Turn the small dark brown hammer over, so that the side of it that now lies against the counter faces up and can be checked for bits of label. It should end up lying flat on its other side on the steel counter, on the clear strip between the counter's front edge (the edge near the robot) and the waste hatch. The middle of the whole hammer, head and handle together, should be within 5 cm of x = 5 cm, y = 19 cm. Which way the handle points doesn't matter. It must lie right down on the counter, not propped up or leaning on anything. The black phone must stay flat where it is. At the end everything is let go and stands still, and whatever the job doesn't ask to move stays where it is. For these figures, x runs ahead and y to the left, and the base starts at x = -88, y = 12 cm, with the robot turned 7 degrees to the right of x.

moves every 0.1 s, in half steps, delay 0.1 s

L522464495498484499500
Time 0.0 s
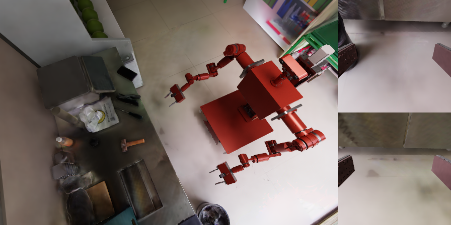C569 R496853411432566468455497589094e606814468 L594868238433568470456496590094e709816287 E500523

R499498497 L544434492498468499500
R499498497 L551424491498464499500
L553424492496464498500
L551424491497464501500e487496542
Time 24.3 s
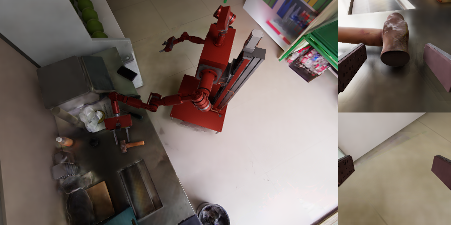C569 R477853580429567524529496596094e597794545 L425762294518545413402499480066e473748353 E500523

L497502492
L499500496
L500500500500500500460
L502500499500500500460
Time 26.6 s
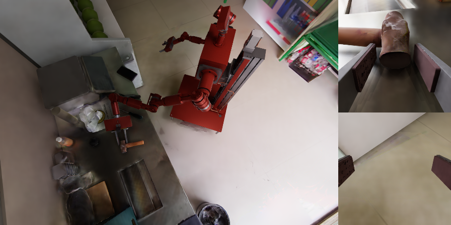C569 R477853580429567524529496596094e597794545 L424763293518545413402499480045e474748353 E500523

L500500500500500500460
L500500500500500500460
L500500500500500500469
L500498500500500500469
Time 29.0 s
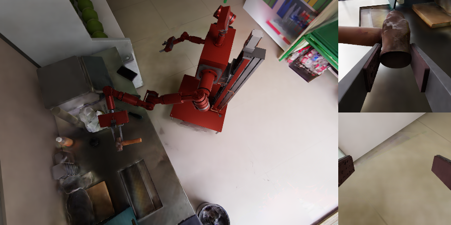C569 R477853580429567524529496596094e597794545 L425738293518546413402501480033e469735351 E500523

L499488498
hold
hold
hold
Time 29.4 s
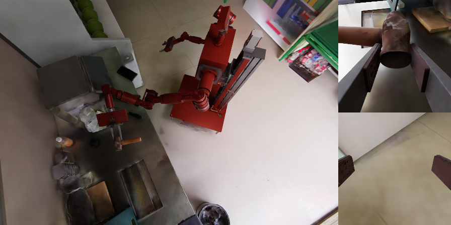C569 R477853580429567524529496596094e597794545 L425735292519546413402500479033e469732351 E500523

B494499505
B489497510
B485496514
B483495516
B482495517
B483495518
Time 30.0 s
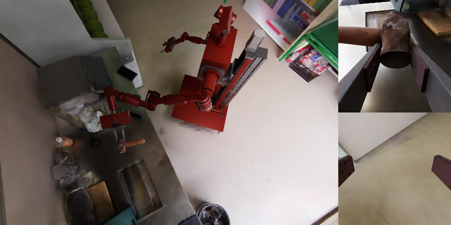C569 R478853578429567523527496596094e599794545 L432735289520546414403500477033e473732349 E500523

B482494518
B482494518
B482494518
B482495518
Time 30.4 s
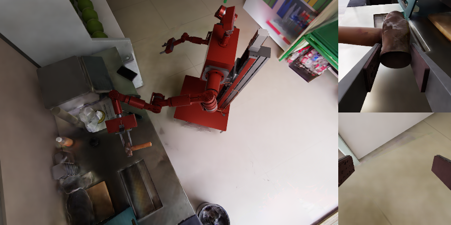C569 R478853574428567520524496597094e599794545 L442735283524546414404500474033e482732345 E500523

B483495518
B483495518
B483495518
B483495518
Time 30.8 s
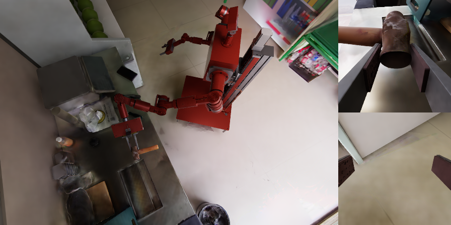C569 R478853569427567518520496598094e600794545 L452735278527546415405500470033e490732341 E500523

B482495518
B482495518
B482495518
B482495518
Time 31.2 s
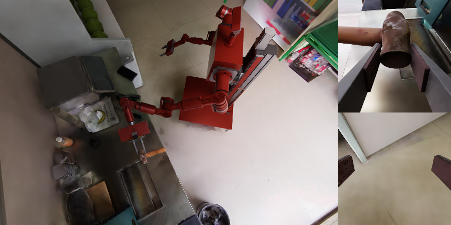C569 R478853565427567515517496599094e601794545 L463735273530546416406500467033e498732337 E500523

B483495518
B483495518
B483495518
B483495518
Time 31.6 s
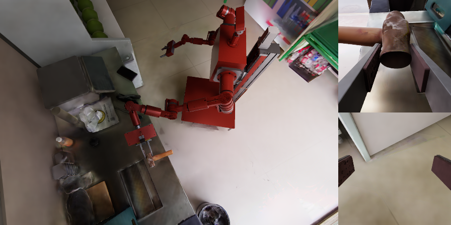C569 R478853561426567512513496599094e602794546 L474735269533546417407500463033e506732334 E500523

B482495518
B482495518
B482495518
B482495518
